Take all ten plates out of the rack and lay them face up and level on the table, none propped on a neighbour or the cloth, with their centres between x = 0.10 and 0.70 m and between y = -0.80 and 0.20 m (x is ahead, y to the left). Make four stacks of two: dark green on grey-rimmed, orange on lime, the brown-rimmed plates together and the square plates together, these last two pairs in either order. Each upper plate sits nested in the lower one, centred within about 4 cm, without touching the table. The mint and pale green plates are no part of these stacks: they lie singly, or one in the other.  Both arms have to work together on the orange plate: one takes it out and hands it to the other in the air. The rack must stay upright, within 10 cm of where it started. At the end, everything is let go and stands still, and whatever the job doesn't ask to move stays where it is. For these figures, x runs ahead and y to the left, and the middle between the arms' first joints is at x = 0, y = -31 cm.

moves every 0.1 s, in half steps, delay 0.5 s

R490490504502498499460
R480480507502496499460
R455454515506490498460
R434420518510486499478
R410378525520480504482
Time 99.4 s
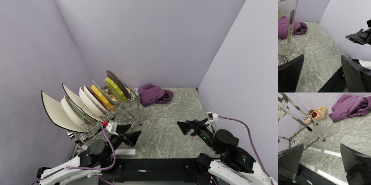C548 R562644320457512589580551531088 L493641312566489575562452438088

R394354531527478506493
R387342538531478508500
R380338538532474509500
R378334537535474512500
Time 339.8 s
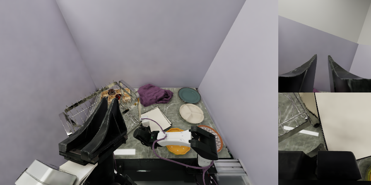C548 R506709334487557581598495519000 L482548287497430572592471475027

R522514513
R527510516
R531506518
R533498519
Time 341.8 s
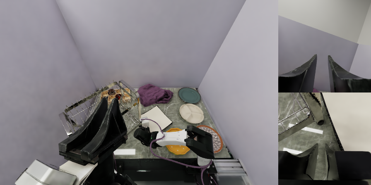C548 R503707333483560579598500521025 L482548287497430572592471475027

R522486494505504490500
R514486498506504495500
R508482501506504498500
R504480502507502499500
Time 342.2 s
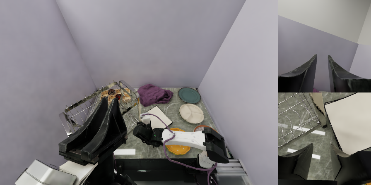C548 R504686330481558580598503521044 L482548287497430572592471475027

R501480502506502500500
R500482503505502503500
R500486503
R500490503
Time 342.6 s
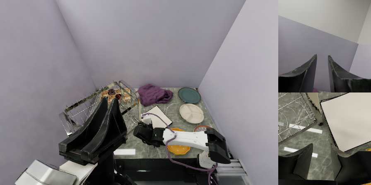C548 R506687329485559579598499520044 L482548287497430572592471475027

R498494501
hold
hold
hold
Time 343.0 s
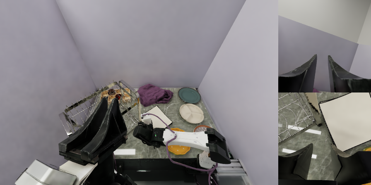C548 R507686329486557581598498519044 L482548287497430572592471475027

hold
R509504508497500497460
R522504516495502494460
R556510531487504488469
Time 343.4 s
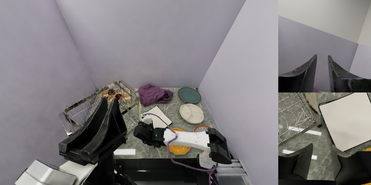C548 R507685329485557581598499519044 L482548287497430572592471475027

R586514544480506480500
R626522550468506472500
R649532543458504467500
R667546521447502464500
R677554502440500465500
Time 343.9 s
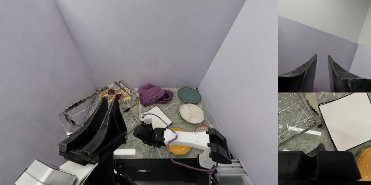C548 R508684331487557581598498517000 L482548287497430572592471475027

R680556476433498468500
R680554457430496474500
R673546431425496483500
R668542412423498493500
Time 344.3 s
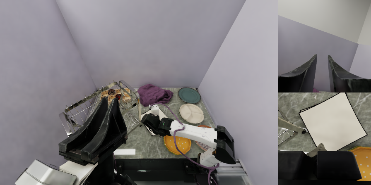C548 R527682343499566575599493507000 L482548287497430572592471475027

R654534387419500504500
R641530367418500516500
R618528355423500524500
R597528349428500531500
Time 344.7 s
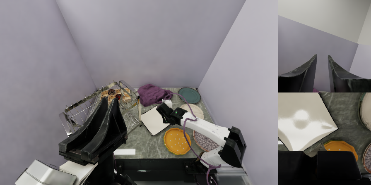C548 R555684345512582556599484502000 L482548287497430572592471475027

R574550372444494527500
R560568398459490523500
R535588427470484518500
R520594453479484516500
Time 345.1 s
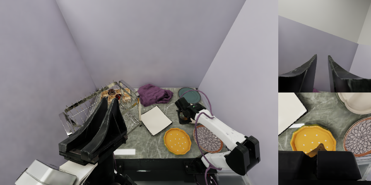C548 R581685334513595530599488496000 L482548287497430572592471475027

R504592478488486513500
R496590490493488514500
R492580497496492511500
R489574496496494511500
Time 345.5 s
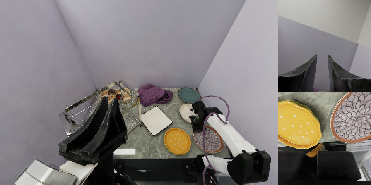C548 R596691318507599511600494493000 L482548287497430572592471475027

R488564495494496511500
R488558495494496511500
R479544491491496511500
R471534488491496511500
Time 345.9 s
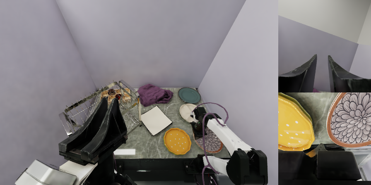C548 R598702316505600508600495498000 L482548287497430572592471475027

R463528485489498512500
R453528480488498511500
R452532475488500511500
R452536475485502510500
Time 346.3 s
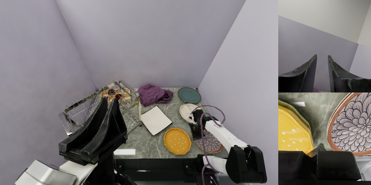C548 R598708317505599510600495498000 L482548287497430572592471475027

R465536475484504509500
R475536474485504507500
R482532476487504509500
R483530475487502509500
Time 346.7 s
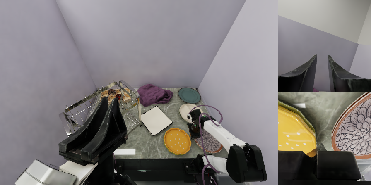C548 R593709319504599512600496501000 L482548287497430572592471475027

R502516475487502509500
R520504474487502509500
R525478473487500509500
R523452472487498509500
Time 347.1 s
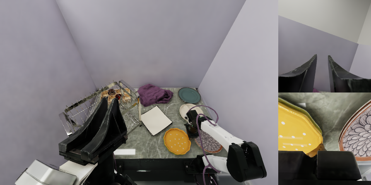C548 R591710318505599512600495500000 L482548287497430572592471475027

R507416478487492509520
R496394480487492509520
R492392478484494509538
R491400471479494510522
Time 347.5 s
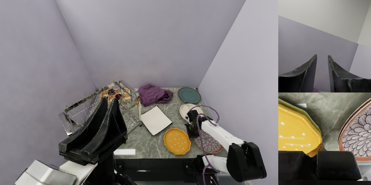C548 R594709319504599512600496496000 L482548287497430572592471475027

R490426464477496510519
R490448464477496510505
R490482464474496510500
R488502468474496510500
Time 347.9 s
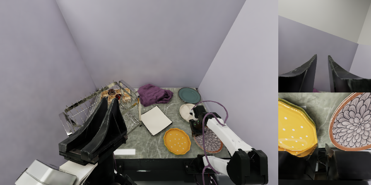C548 R596693322505599516600496498025 L482548287497430572592471475027

R488512474477496510500
R489512481482498510500
R488510484485498510500
R488510486487498509500
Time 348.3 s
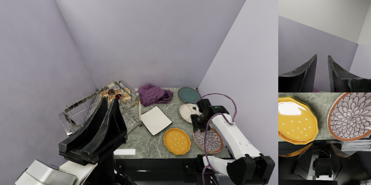C548 R596680321505599516600496498043 L482548287497430572592471475027

R489510488488498508500
R492508491491498508500
R496504495495498504500
R497502497
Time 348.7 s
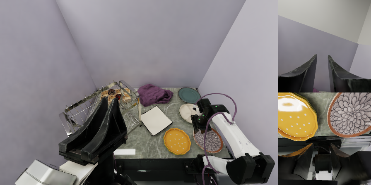C548 R596681319504599511600496499043 L482548287497430572592471475027

hold
hold
hold
hold
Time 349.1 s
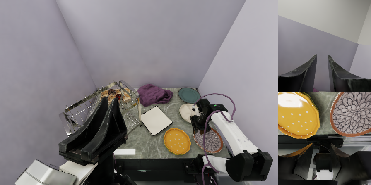C548 R595682318500600507600500499043 L482548287497430572592471475027

hold
hold
hold
hold
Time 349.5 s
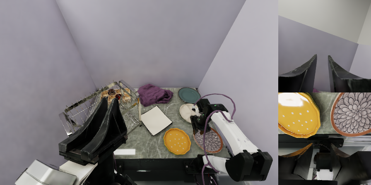C548 R595682318500600507600500500043 L482548287497430572592471475027

hold
hold
hold
hold
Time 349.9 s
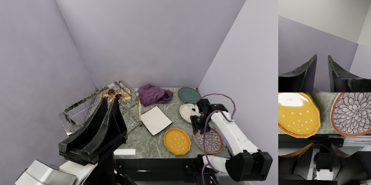C548 R595682318500600507600500500043 L482548287497430572592471475027

hold
hold
hold
hold
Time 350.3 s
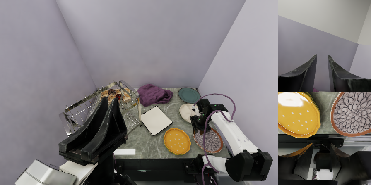C548 R595682318500600507600500500043 L482548287497430572592471475027

done
